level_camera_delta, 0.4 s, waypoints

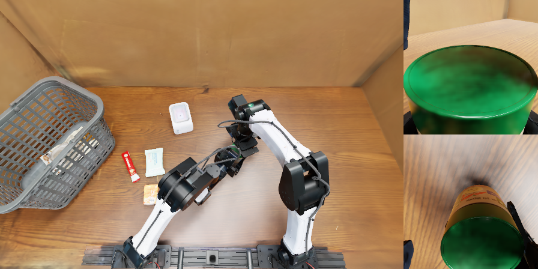R 145 762 357, -1 100 2, 38 2 -92, 94. L 146 816 345, 69 8 72, 72 0 -69, 67. Camera 858, -1 88 47, 100 1 0

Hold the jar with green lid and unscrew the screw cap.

R503511491496501499501 L500500500500500500491
